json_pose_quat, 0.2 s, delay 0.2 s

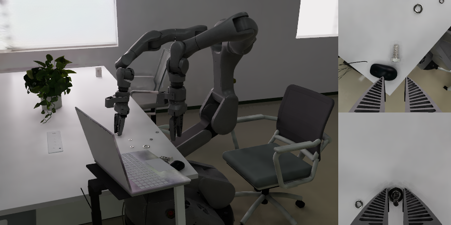R 600 -91 25, 17 4 -98, 25 -97 0, 33. L 414 343 152, 0 0 -100, -77 -64 0, 45. Camera 964 1745 817, -32 -88 -34, -94 34 0
{"right": {"position": [0.600, -0.091, 0.025], "rotation": [0.010, -0.988, -0.125, -0.088], "gripper": 0.033}, "left": {"position": [0.414, 0.343, 0.152], "rotation": [0.002, 0.906, -0.423, 0.001], "gripper": 0.045}}

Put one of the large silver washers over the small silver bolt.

{"right": {"position": [0.599, -0.091, 0.025], "rotation": [0.009, -0.988, -0.125, -0.088], "gripper": 0.045}, "left": {"gripper": 0.047}}
